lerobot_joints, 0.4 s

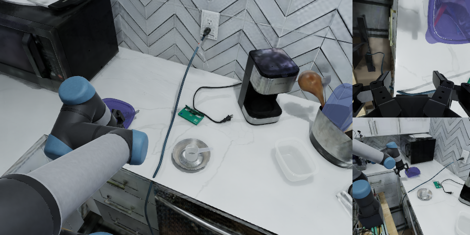R joints -166 -104 142 -143 -96 -83, 330 190 130, 26 -5 -96, 96 10 26, 70. Camera -82 -212 838, 61 29 -74, 42 -91 0
{"j1.pos": -166.3, "j2.pos": -103.5, "j3.pos": 141.8, "j4.pos": -142.5, "j5.pos": -96.3, "j6.pos": -82.5, "grip.pos": 82}

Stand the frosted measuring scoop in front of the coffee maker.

{"j1.pos": -188.7, "j2.pos": -90.6, "j3.pos": 130.2, "j4.pos": -134.3, "j5.pos": -92.2, "j6.pos": -107.5, "grip.pos": 83}
